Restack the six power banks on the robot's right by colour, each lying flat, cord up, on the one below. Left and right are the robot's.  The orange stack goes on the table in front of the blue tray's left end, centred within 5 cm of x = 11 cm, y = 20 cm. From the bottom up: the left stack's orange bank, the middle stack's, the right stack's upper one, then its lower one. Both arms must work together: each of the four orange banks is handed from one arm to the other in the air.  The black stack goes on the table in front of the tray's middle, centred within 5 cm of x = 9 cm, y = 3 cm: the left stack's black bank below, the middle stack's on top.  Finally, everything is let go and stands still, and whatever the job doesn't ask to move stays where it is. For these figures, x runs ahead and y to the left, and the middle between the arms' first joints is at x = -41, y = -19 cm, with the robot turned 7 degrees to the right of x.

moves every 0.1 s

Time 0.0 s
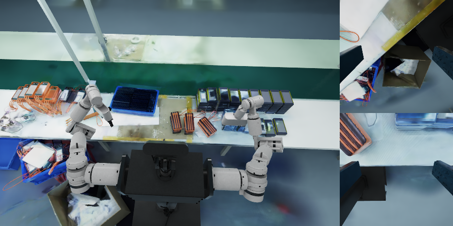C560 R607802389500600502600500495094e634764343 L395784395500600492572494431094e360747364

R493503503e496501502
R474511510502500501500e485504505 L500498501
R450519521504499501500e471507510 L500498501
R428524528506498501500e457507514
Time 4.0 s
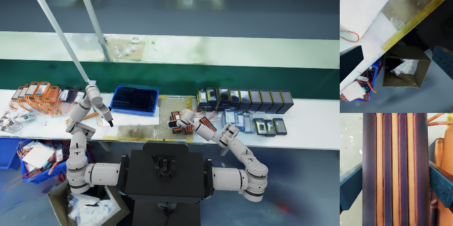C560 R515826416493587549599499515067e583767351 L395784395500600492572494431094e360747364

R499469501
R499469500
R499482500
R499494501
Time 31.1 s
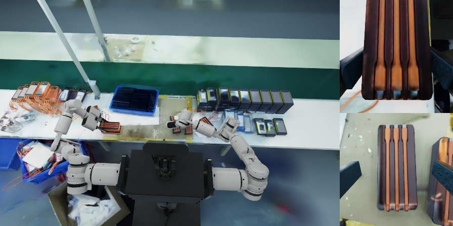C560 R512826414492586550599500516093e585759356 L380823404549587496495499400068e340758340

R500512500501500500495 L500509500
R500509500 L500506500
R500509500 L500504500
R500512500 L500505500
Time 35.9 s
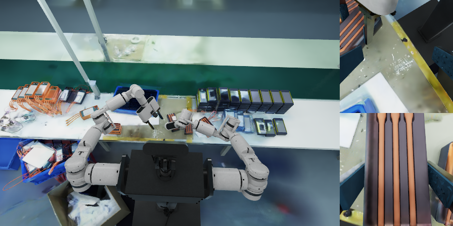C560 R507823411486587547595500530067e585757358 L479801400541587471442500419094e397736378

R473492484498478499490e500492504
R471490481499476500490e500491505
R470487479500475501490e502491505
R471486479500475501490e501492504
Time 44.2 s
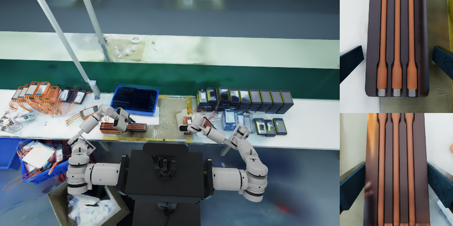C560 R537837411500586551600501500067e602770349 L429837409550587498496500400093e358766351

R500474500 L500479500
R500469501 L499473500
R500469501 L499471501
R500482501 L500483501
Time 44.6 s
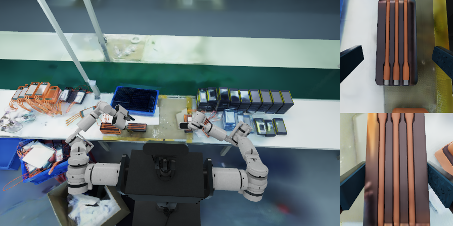C560 R537825411500587550600501499067e602766352 L430827409550587498495500400093e356763352

R499495501 L500496500
hold
hold
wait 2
L508498500499502500500e506499505
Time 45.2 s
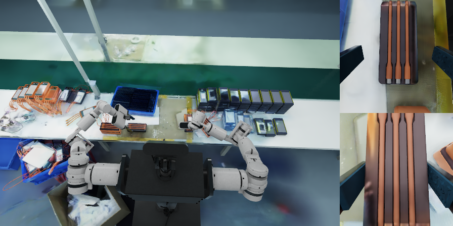C560 R537825411500587550600501499067e602765353 L430826410550587497495500400093e358762354

L529492501499507499500e520497517
L555483500499514497500e538491531
L573472497499520497500e553483540
L580463493500524498500e564473543
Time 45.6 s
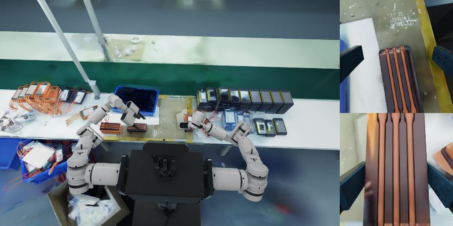C560 R537825411500587550600501499067e602765353 L453818407550585484472498404093e374757365

L578458488501526500500e568465539
L567459485502524502500e564461531
L550466485502519502500e551465520
L529478490501512502500e532477510
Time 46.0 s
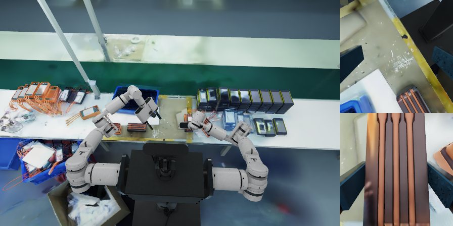C560 R537825411500587550600501499067e602765353 L478803400541586471444499417093e397744376

L511491496501505501500e513490504
L502498500
L500500500
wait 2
R497500499500498500490e499499501
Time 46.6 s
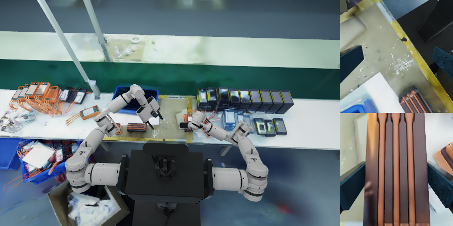C560 R537825411499587550600501500067e602765353 L479802400540587471442499419093e400742376

R486499497499492499490e496497502
R472498494498485499490e491494505
R460497490497480500490e488490507
R451494487497475500490e485487508
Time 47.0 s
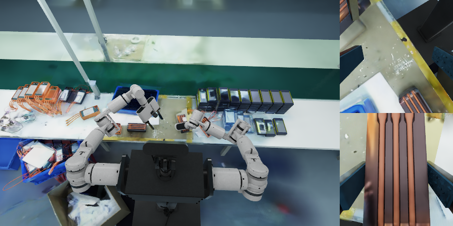C560 R524824409489588546597499525067e598762355 L479802400540587471442499419093e400742376

R446491484498472500490e482486509
R444489482499471501490e481484509
R446487481500472501490e481484508
R449485481501474502490e482484507
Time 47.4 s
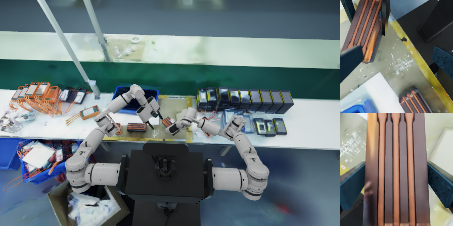C560 R501819402471589536578500563067e591756359 L479802400540587471442499419093e400742376

R455485483501476502490e484485506
R462486485502480502490e486487505
R472489488502486503490e490490503
R484493493501492502490e495494502
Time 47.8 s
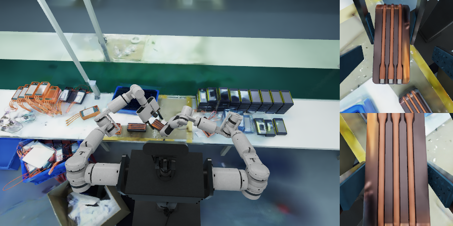C560 R487814397459587529559500581067e586751361 L479802400540587471442499419093e400742376

R494497498e497498501
R498499499
hold
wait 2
R501484497
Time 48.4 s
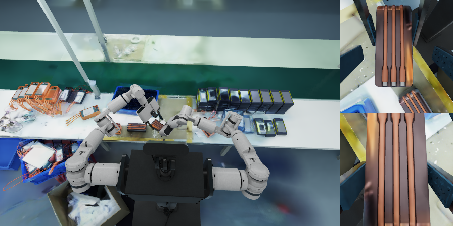C560 R486813396459587529558500582067e586750361 L479802400540587471442499419093e400742376

R501468494
R501469495
R501476496
R500488498
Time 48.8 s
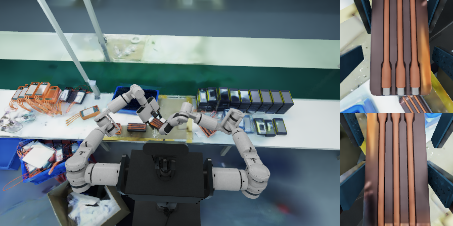C560 R486802394459586529557500582067e586745363 L479802400540587471442499419093e400742376

R500497500
hold
hold
L500500500500500500460
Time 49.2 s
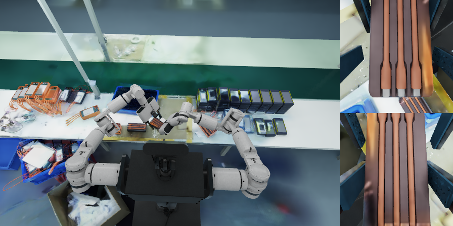C560 R486801394459586529557500582067e586744363 L479802400540587471442499419088e400742376

L500500500500500500460
L500500501500500500460
L500500500500500500460e502505498
L500500500500500500460e502505498
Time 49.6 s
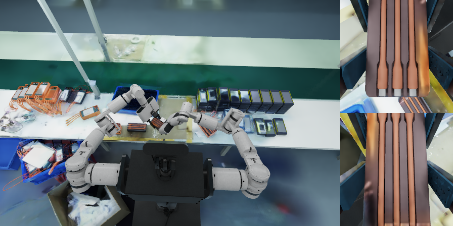C560 R486801395459586529558500581067e586744363 L479802400540587470442499419067e400742376

L500500500500500500460
R500500500500499499528 L500500500500500500460
R500499501499499499528
R503489498499500500523
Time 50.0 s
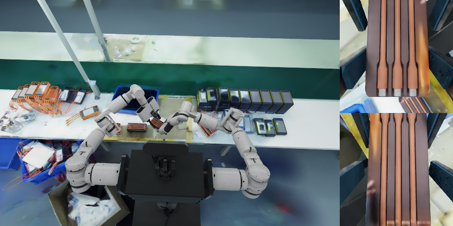C560 R486800394459587528557500582089e586743364 L479802400540587471442499419067e400743376

R508480495500500500509
R510477495
R511477495
R506487497
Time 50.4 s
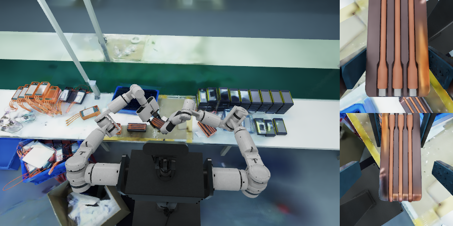C560 R489792391459587528556500583094e588739365 L479802400540587471442499419067e401743376

R502497501
hold
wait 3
L491506503499496499490e490508497
L468521511498486498490e465526488
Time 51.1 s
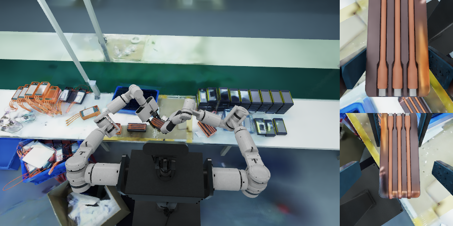C560 R489791391458587528556500583094e588738365 L476803401543586472446499416067e395746374

L436538518497475497490e438543473
L410546518498469499490e422548457
L399544511500469502490e421539448
L407533504502475504490e434525449
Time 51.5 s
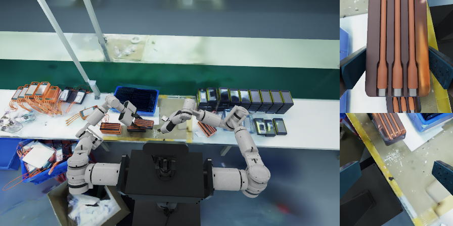C560 R489791391458587528556500583094e588738365 L440821409550586492486499401067e368762360

L437518500502484504490e459512465
L475507499500494501490e484504486
L496501500
hold
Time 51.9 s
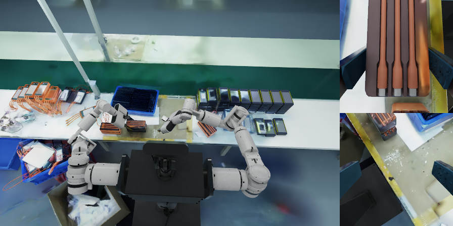C560 R489791391458587528556500583094e589739365 L429824409549587496496498400067e358765353

hold
hold
R503501502e503501500
R513505509499503501500e514506500
R528511517499505502500e529511499
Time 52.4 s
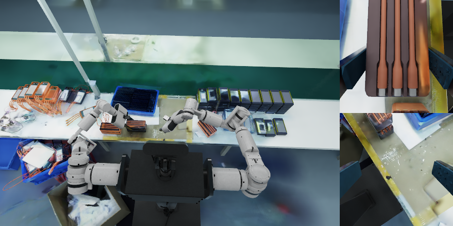C560 R492792393459587528558501582094e591739365 L429824409549587496496498400067e358765353

R542517524498507503500e542515496
R555522528498509503500e552518492
R566525529498511502500e559519486
R575527526499511501500e563517480
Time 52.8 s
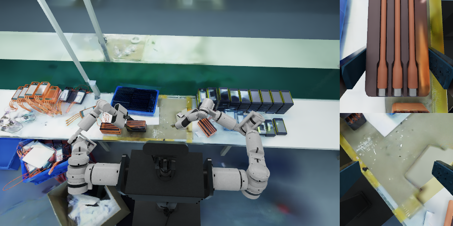C560 R518801404459585532568505573094e615747359 L429824409549587496496498400067e358765353

R581528521500511501500e566514474
R584527516500512500500e565510469
R585524510500511498500e560506466
R581521504501509497500e554501464
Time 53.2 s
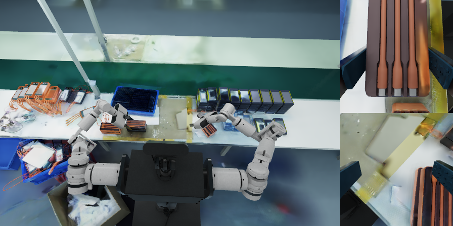C560 R553812409465585539579504561094e640751346 L429824409549587496496499400067e358765353

R572517499501508497500e546497466
R560513497501507497500e537495470
R545508496501505497500e526495477
R527505497500503498500e515497486
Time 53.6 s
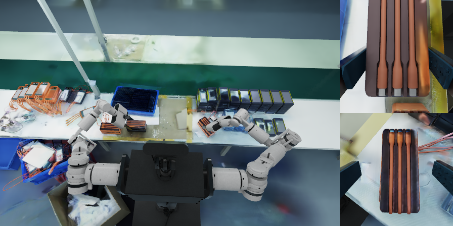C560 R575817407472586543584500554094e653750334 L429824409549587496496499400067e358765353

R510502499e506499495
hold
hold
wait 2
R498506499 L500504500
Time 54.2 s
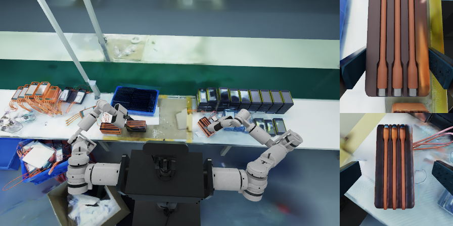C560 R577817407473586543584500554094e654750333 L429824409549587497496499400067e358765353

R496511499 L500509499
R497509499501501500500 L500508499
R499510500 L499506500
R500513500 L499505500
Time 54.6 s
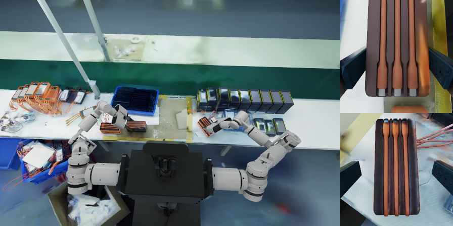C560 R576821407473586544585499553094e654752333 L429827409549587497496499400067e359766352

R500515499e500499500 L500505500
R500510499e500496502 L500503500
R500508501 L500503500
R500511501 L500504500
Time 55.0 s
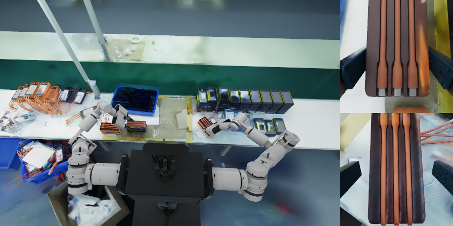C560 R576826407473586544585499553094e654752333 L429828410549587497496499400067e359766352

R500511500 L500504499
R500508500 L500503500
R499504500500500500460 L500502500500499500527
R499501500500500500460 L500501500500499500527
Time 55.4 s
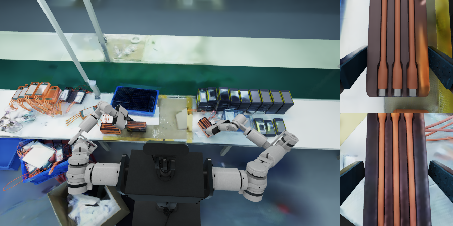C560 R576829407474586544585499553077e653753332 L430829409550587497496499400078e359767352

R500500500500500500460 L500500500500500500522
R500500499500500500460 L499500500500500501509
R500500500500500500460
R500500500500500500460
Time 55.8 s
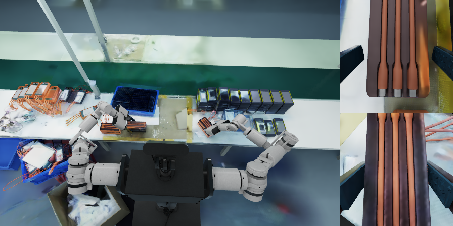C560 R576829407474586544585499553067e653753332 L430829410550587498497499400093e359766352

R500500500500500500460
R500487497 L500490500
R500474494 L500480499
R501469487e510477503 L500473500
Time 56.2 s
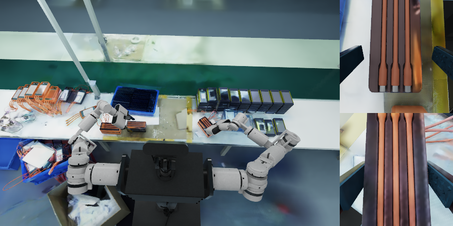C560 R575823404473586543585500553067e654751333 L430824409549587497496499400093e359765352

R501469481e512475501 L500471500
R501482489 L500483501
R500495498 L499495501
R500500500 L500499500
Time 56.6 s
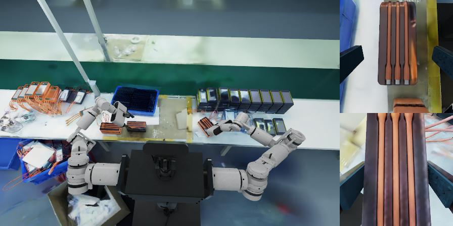C560 R575817399473586543585500553067e657745333 L430817410549587498496499400093e359762355

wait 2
L507499500500502499500e504500504
L529496500499508498500e518497515
L555491498498515497500e537491530
L573482496499521497500e551482539
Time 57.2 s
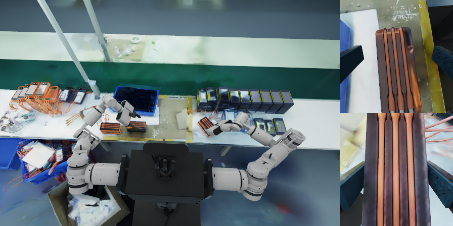C560 R575817399473586543585500553067e657745333 L445815408551585488480498402093e369759362

L580476491500525498500e560473541
L577471488501526500500e564465537
L566471486502523501500e560463529
L550475487503518502500e548467519
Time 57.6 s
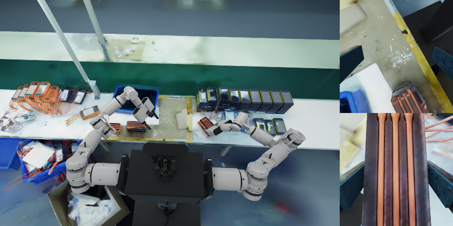C560 R575817400473586543585500553067e657745333 L475805402544586472448499415093e393747374

L528485492502511502500e531478510
L510494497501505501500e513491504
L502499499
hold
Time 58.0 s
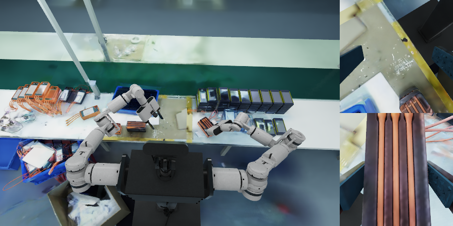C560 R575817400473586543585500553067e656745333 L479801400541587471442500419093e400742376

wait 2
R496500502e497501503
R484502505499498501490e489505510
R467503508499496501490e478509519
R451504510500494502490e466513526
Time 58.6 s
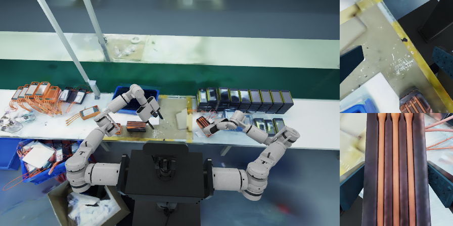C560 R566818403471586541583501556067e650748339 L479801400541587471442500419093e400742376

R437503510500492502490e456514530
R426502508499491502490e445513533
R418501503499491501490e437511532
R413498497500490500490e431508529
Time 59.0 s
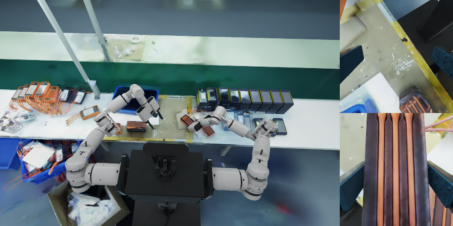C560 R535819407465586537575503566067e627752352 L479801400541587471442500419093e400742376

R412496491501489500490e429504523
R414493484501488500490e430500517
R421491480501489499490e433496511
R430490478501491499490e439494506
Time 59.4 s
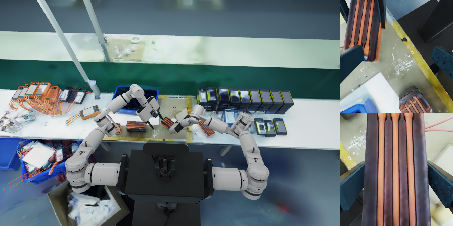C560 R501816402460586532564501577067e600752360 L479801400541587471442500419093e400742376

R442491478501492499490e449494501
R458493482501493499490e463495499
R476495489501496499490e478496499
R491498496e492498500
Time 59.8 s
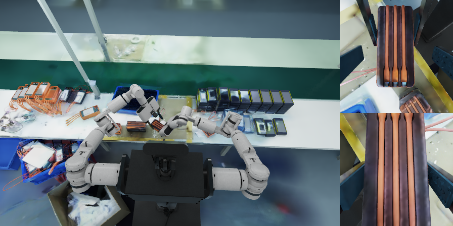C560 R486814396459586530558499582067e586750361 L479801400541587471442500419093e400742376

R498499499
hold
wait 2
R501484498
R502467495
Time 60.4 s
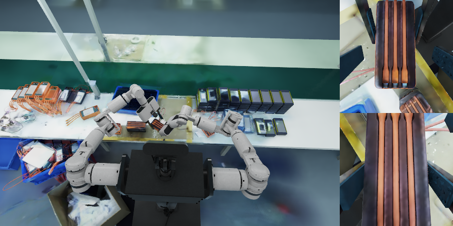C560 R486809396460586530558499581067e586748362 L479801400541587471442500419093e400742376

R502468496
R502476498
R501488499
R500497500
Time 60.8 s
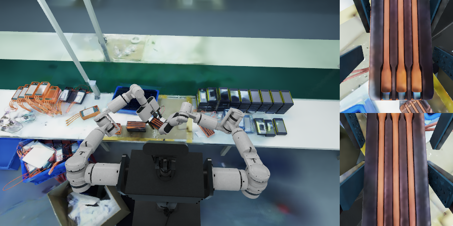C560 R486801394459586530558499582067e585744363 L479801400541587471442500419093e400742376

hold
hold
L500500500500500500460
L500500500500500500460
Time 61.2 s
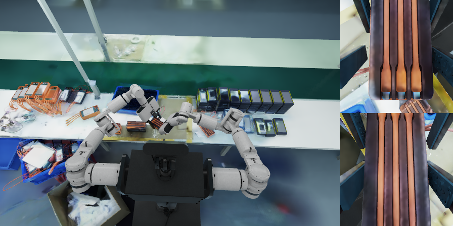C560 R486801395459586530558499582067e585744363 L479801400540587471442500419076e400742376

L500500500500500500460
L500500500500500500460e503504499
L500500500500500500460e503504499
L500500500500500500460
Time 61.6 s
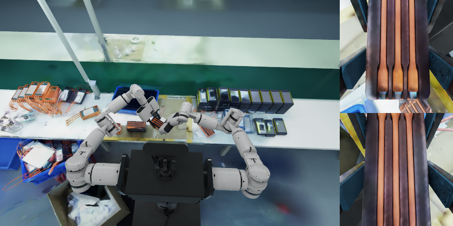C560 R486801395459586530558499581067e586744363 L479802400540587471442499419067e400742376

L500500500500500500460
R501500500499500501527
R501499500499500501527
R504489497500500501523
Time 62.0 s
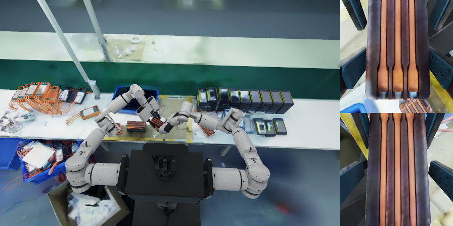C560 R486801395458586530558500582085e586744363 L479802400540587471442500419067e400743376

R508480495500500500509
R511476495
R511475494
R506486498
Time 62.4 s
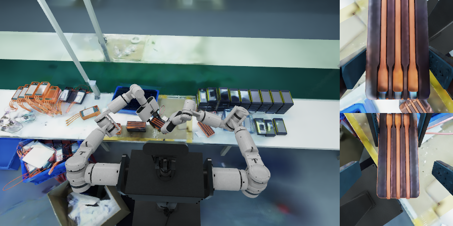C560 R490791392458586530557500582094e589739365 L479802400540587471442499419067e400743376

R502496500
hold
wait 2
L494501502499498499490e495503499
L477506506497495498490e481511495
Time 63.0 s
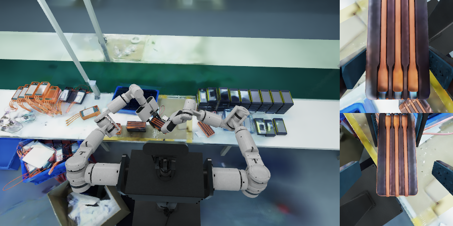C560 R490790392458586530558500582094e589738365 L477802401542586471443499418067e397745375

L453514511496490497490e463520489
L430519513495485495490e446528480
L409522512495482496490e436530471
L393522509497481498490e432526462
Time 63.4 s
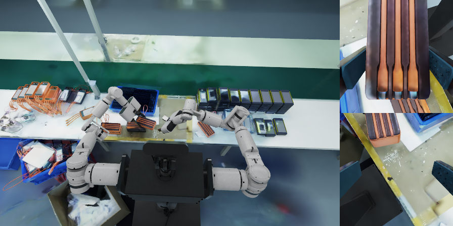C560 R490790392458586530558500582094e589738365 L445810407552582476463496407067e375754366

L383519503499480500490e431519455
L380514495501481503490e435512451
L387507489502483505490e444504452
L402500486503486506490e455497458
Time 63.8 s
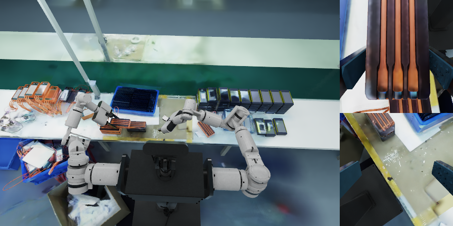C560 R490790392458586530558500582094e589738365 L397815407553584491489497401067e350759349

L425496487503490506490e467494468
L456496491501495504490e482494482
L483499496e494497494
L497500499
